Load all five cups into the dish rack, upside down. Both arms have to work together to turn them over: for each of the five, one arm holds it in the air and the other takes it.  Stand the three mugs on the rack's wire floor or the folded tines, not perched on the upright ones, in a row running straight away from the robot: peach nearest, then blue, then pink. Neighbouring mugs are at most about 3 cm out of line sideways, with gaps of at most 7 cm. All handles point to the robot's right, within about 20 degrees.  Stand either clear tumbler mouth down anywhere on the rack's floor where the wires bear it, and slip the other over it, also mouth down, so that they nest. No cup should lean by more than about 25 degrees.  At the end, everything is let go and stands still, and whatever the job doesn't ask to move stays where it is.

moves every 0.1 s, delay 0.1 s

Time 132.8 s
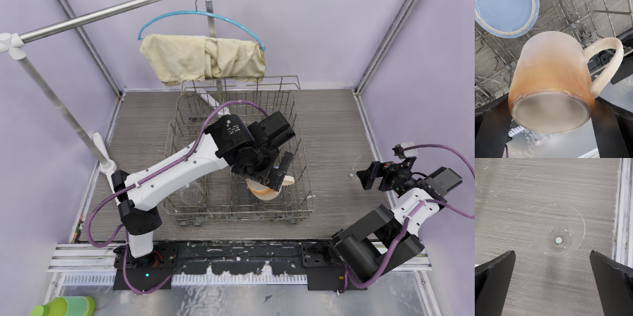C560 R607679345479544588598503521088 L514651323531592524586484451085

R505537494 L496521499498502511490
R504526495 L496519499498501510490
R504516497 L497519499498501509490
R503514497 L497519499498501509490
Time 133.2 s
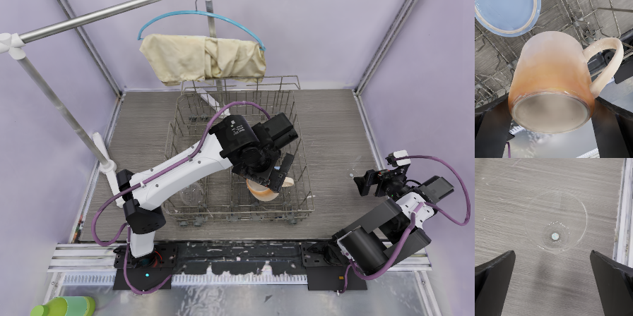C560 R608684344478542588597500524088 L514651323529593523586486451085

R502515496497503503500 L498518500498501508490
R501516495497503503500 L498514500498501506490
R501515495496503504500 L499507500499501503490
R501511496497502503500
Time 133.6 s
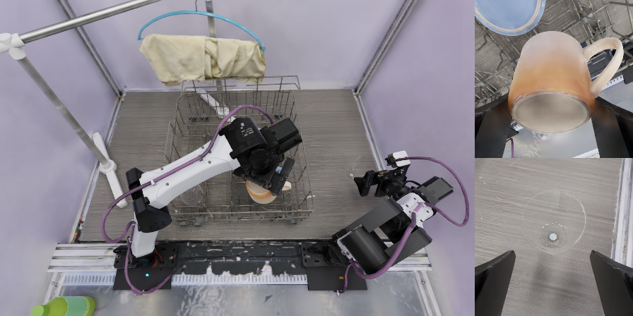C560 R608686344478542588597501524088 L513657323522595521586491450085

R502506498498502501500 L499497500
R502503498 L499496500
R501502499 L499497500
L500497500
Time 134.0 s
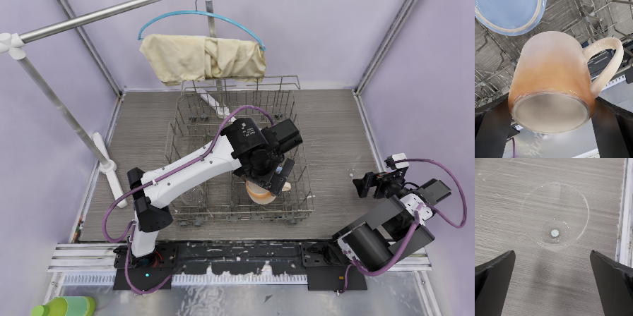C560 R608688343478543588597502523088 L513657323522595521586491450085

L500497499
L500497499
L500497499
L500497500
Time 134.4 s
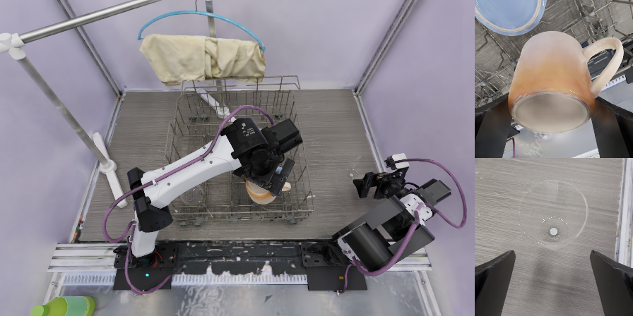C560 R609688343479543588598502522088 L513657323522595521586491450085

L500497500
R499498500 L500497500
L500497500
L500497500
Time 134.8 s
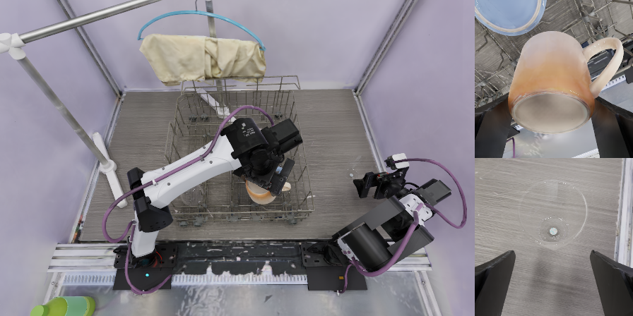C560 R609688343480543588598501522088 L513657323522595521586491450085

L500497500
L500497500
L500498499
hold
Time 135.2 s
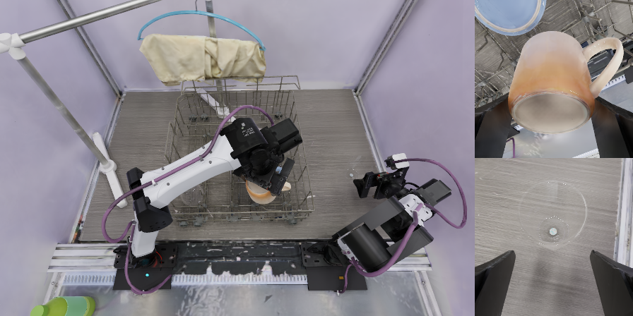C560 R609688343480543588598501522088 L513656323522595521586491450085

hold
hold
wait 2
R503503508500501500500 L501510498497497504490
R507506516501502498500 L502518496494495506490
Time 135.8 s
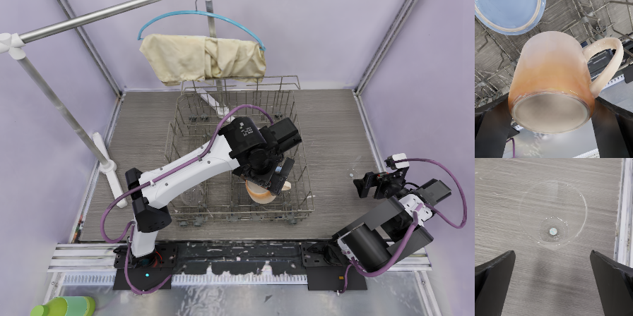C560 R609688343480543588598502522088 L513656323523595521586491450085

R506509524501502498500 L505532498493496510490
R504512528501503498500 L508548500492497513490
R503512529501503499500 L511560502492499514490
R503511530502503498500 L512563502492499514490
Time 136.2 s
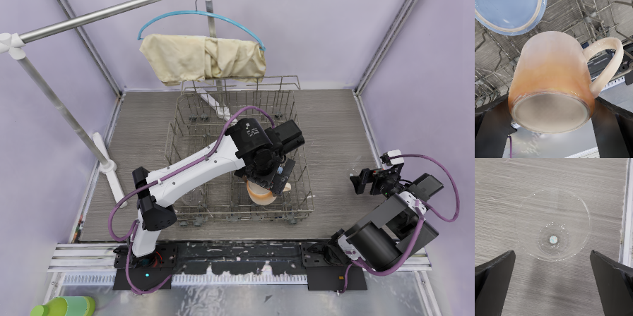C560 R607692349479544587597502523088 L515662324516597518588495452085

R504510529502503498500 L509557501494499509490
R503510527502503498500 L507554500496499506490
R502508523501502498500 L502549498496499504490
R501508519501502499500 L503543498497499502490
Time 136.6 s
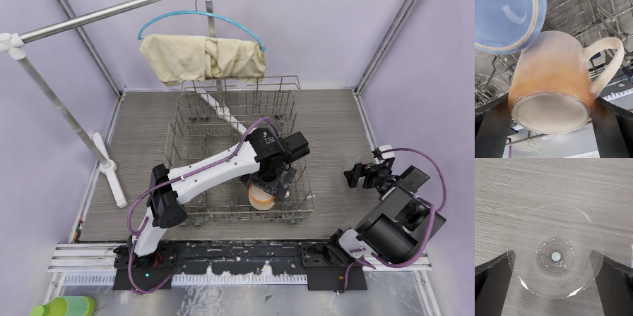C560 R605696356478544587597504523088 L515676324508599514588500453085

R502505513 L502531498498499501490
R504502509 L498524497498499502490
R505500506 L499516497
R505499505 L499511497
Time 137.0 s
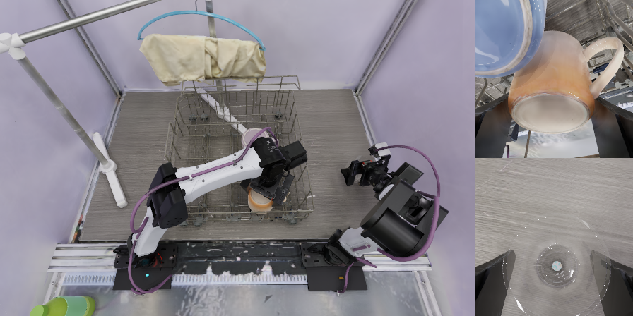C560 R604697358478544587597504523088 L515683324506599513588501452085

R504500504 L499508497
R504500504 L499507497
R503501504500500498460 L499507497498499501514
R502501502500500499460 L499506497498499501505
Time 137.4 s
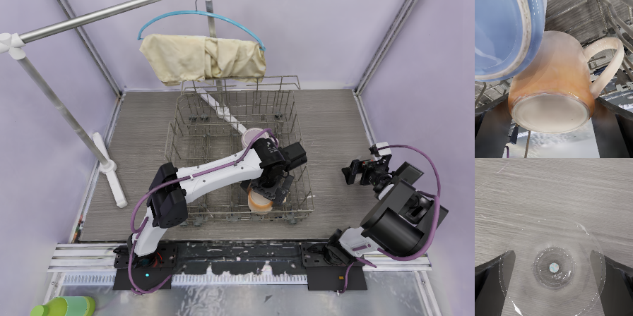C560 R605697359479544588598503522081 L515684324506599513588501453085

R501500502500500499460 L496505495
R501501501500500499460 L492504494498499504500
R500503499499500500460 L490489493498499504500
R498504497497500502490 L489474492498499505500
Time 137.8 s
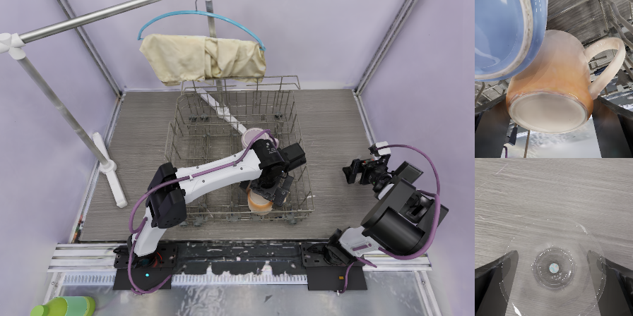C560 R605697359479543588598503522081 L515684323506599513589501454088

R496493494496500504490 L487460495502495502500
R495481492495500505490 L486452499506492499500
R492466494496503511490 L467458507513487494500
R491451499498505515490 L450461515518483490500
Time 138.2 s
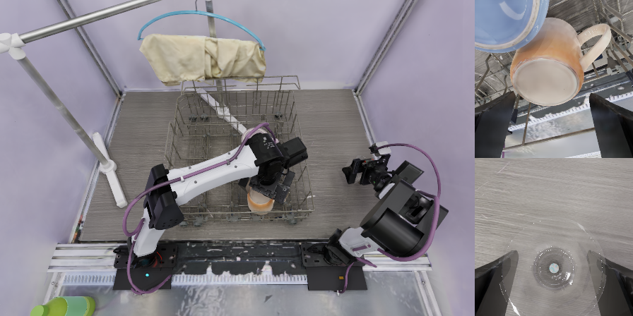C560 R604695358478546586597508521081 L514672322510598517591498458088

R486441507501507522490 L442463521521488485500
R480440510501508529490 L448460530523494480500
R470441511500507535490 L473461536525502478500
R462441510499505538490 L491466536525510480500
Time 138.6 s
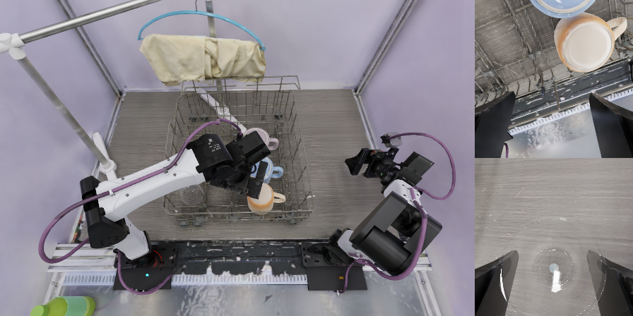C560 R601682360478542588596526512081 L495657324528589536593485466088

R458437510499504538490 L510468533525516483500
R456434509500503538490 L519469531525519485500
R454433507499502538490 L525466528526521486500
R453433506498501538490 L527463525527522485500
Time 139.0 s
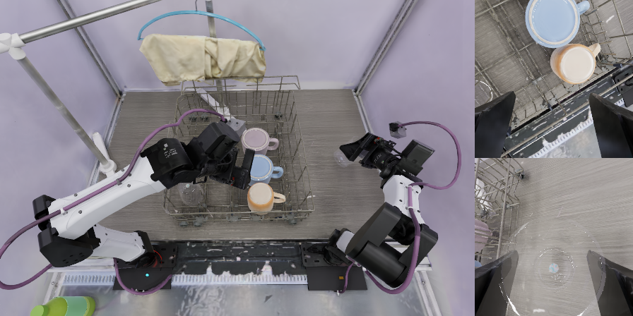C560 R591670363470537588585553506081 L496648330547574549585477452088

R452434504496499537490 L528461523528523485500
R451436502495498537490 L527460522528522485500
R448439498494497536490 L527460520529522486500
R447443495493496535490 L527461518529521487500
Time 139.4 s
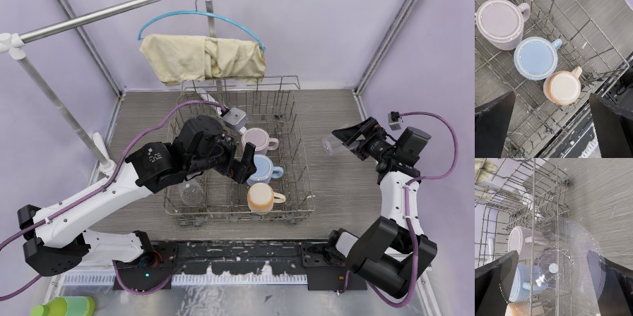C560 R576655366458529586559581501081 L502635335570549552568479429088

R445446492491495534490 L525464516528520488500
R446446491491494533490 L523465515527518488500
R447448489489494532490 L520469514525516489500
R449449488489494531490 L518472512524514490500
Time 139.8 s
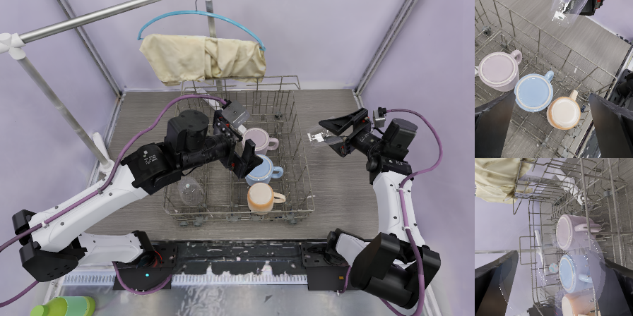C560 R558645364444525579531595493081 L507625338583528548553489416088

R452449487489494529490 L516475511522513492500
R455449487490494528490 L515478510520511493500
R459449487491495525490 L512484510516508495500
R463449486492495524490 L510491511513506497500
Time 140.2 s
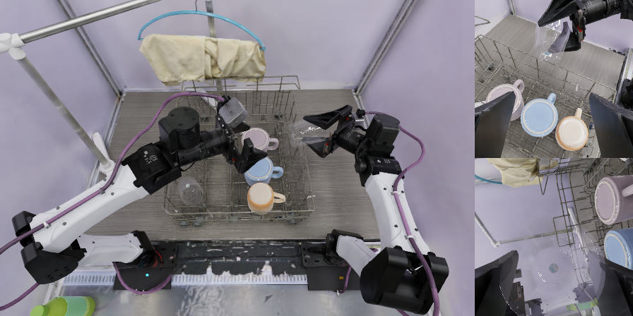C560 R543638360432521570506597477081 L510618339590513543543499410088

R468451486494496521490 L507498510509504499500
R471452487495496519490 L506503510506502500500
R475454487496496517490 L505506509504501501500
R478456488497496516490 L505507509503500502500
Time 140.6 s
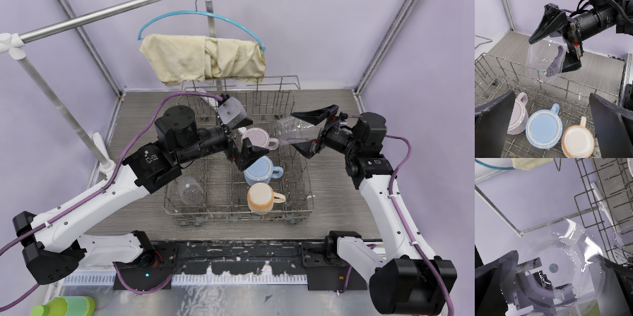C560 R532632357424517563491593464081 L511616339591508540540503408088

R482459488500497513490 L504507509502500502500
R485461488502497510490 L504507509
R491465490505498507490 L504507507
R497468493507499505490 L503505504
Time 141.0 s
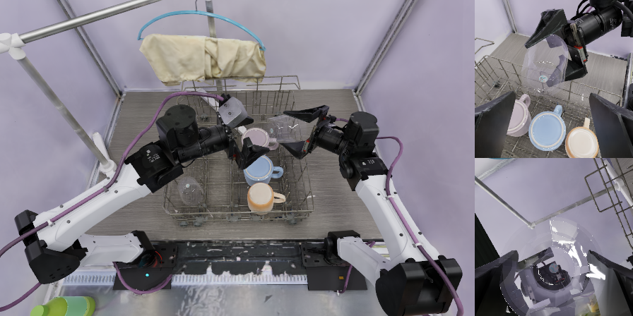C560 R526628354420515558484588456081 L511617341591508540540506409088

R501470495508501503490 L502502501
R501472495509501502490
R501472495509501502490
R501473494509500502490
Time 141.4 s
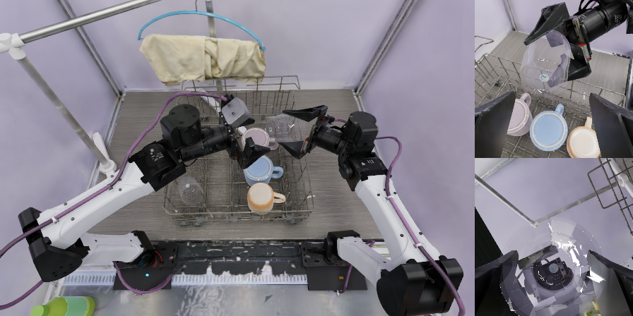C560 R526627354421514559482588455081 L512618341591509540540506409088

R501475495509500502490
R501483496507500501490
R500493499
hold
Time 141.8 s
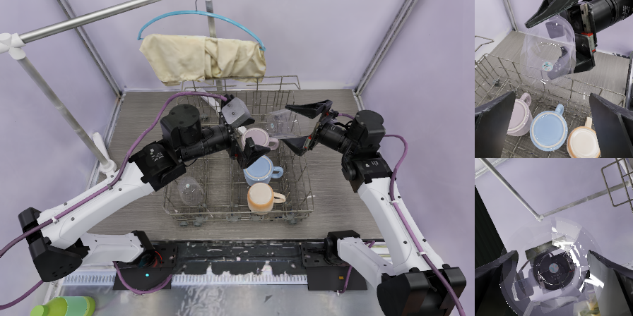C560 R526620352420507560481591464081 L512618341591509540540506409088

R500503501
R500504501
R500504501
R500504501
R500504501
R500504501
R500503501
R500503501
R500503501
R500503501
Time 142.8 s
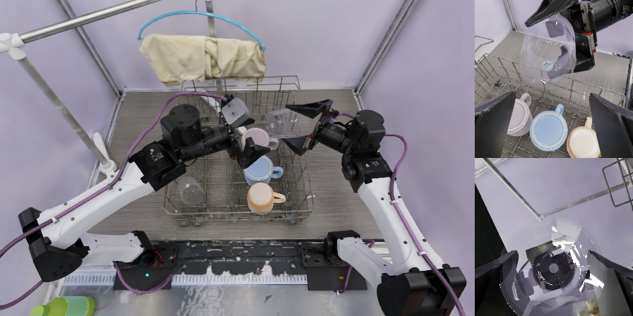C560 R526620353420508560481591463081 L512618341591509540540506409088

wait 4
L505497506501500500500
L510496512
L518496516
L522498517
L522500514
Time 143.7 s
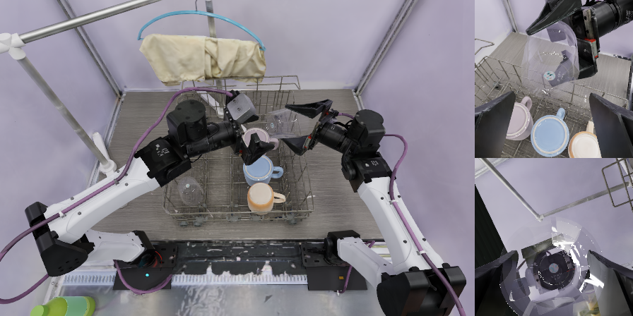C560 R526620353420508560481591463081 L516618345591510540540506408088

L521499511
L518497508
L516495507
L510494504
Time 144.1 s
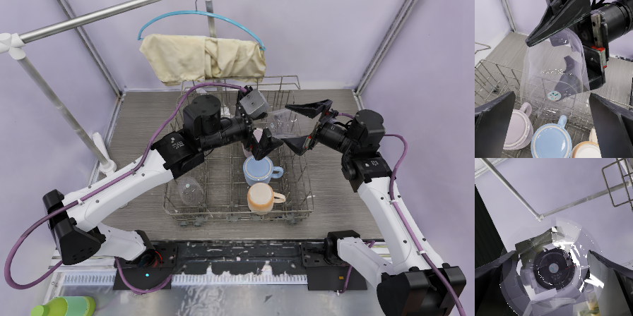C560 R526620353420508560481591463081 L522619348591511539539506408088

L505494503
L502494502
L501494502
L501495502
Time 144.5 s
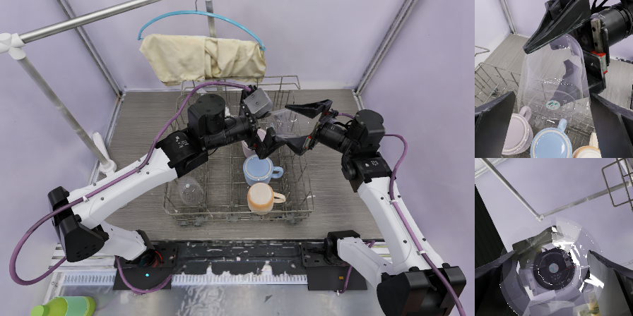C560 R526620353420508560481591463081 L523619348591510540539506408088

L501496501
L501498501501500500460
L501500501500500500460
L500501501500500500460
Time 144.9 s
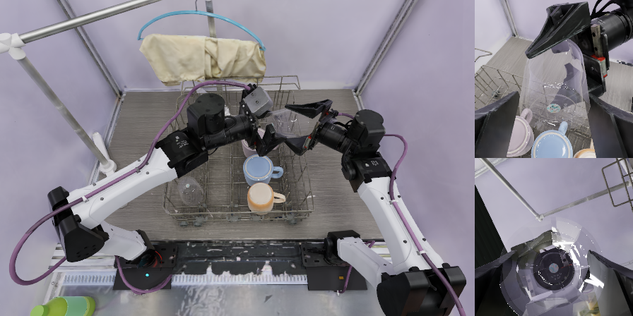C560 R526620353421508560481591463081 L523618348591509540540506408068

L500500501500500500460
L500500501500500500460
L501501500500501500460
hold
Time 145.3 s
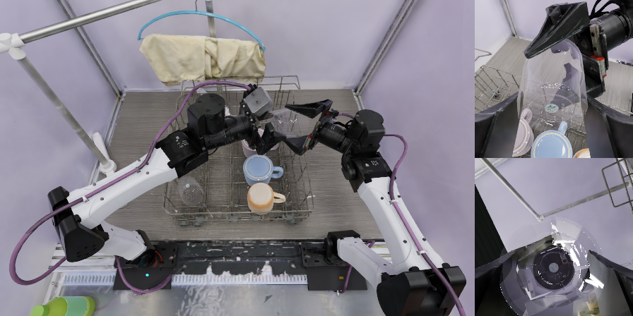C560 R526621353421508560481591463081 L523618348591509540540506408068

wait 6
R500500499500499500514
R500500499500499500508
R499500498499499500508
R499500498 L499497499
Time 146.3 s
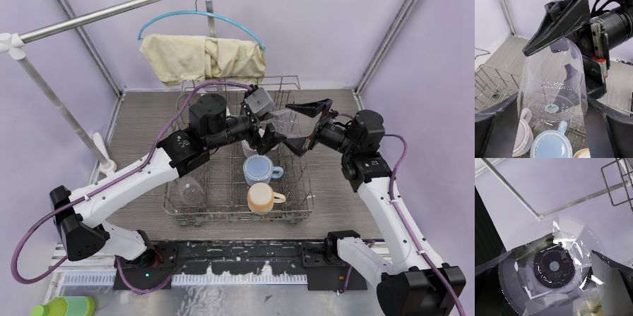C560 R526621352420508559481591462088 L524620349591510540539506408068

R505501494498499500500 L497494498
R510500489 L497493498
R517499483498498500500 L497493498
R523498479 L497494499
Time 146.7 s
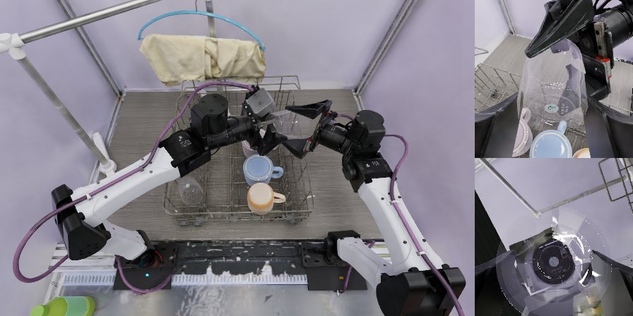C560 R528621350418508557482590461088 L524620349591510539539506408068

R526499476 L497494499
R525501475 L497494499
R524502476498498500500 L496497499501499500490
R523502477498497501500 L496502499500499502490
